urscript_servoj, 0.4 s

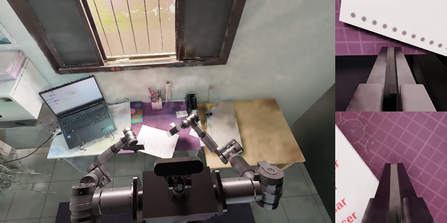R joints 145 -94 -127 -69 27 91 8, 540 -35 17, 34 22 -91, 53 -85 -1, 0. L joints -115 -80 145 -114 -31 118 -63, 399 246 17, -1 -1 -100, -6 -100 1, 0. Camera -159 38 1314, 56 -3 -83, -8 -100 -2
servoj([2.5229, -1.6444, -2.2112, -1.1960, 0.4777, 1.5801, 0.1312]) # right
rq_move(255) # right
servoj([-2.0119, -1.3986, 2.5306, -1.9863, -0.5341, 2.0576, -1.0963]) # left
rq_move(255) # left

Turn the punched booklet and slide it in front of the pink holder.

servoj([2.4871, -1.6019, -2.2051, -1.2817, 0.4913, 1.6167, 0.1353]) # right
servoj([-2.0604, -1.4145, 2.4737, -1.8702, -0.5387, 2.0192, -1.0064]) # left
rq_move(254) # left
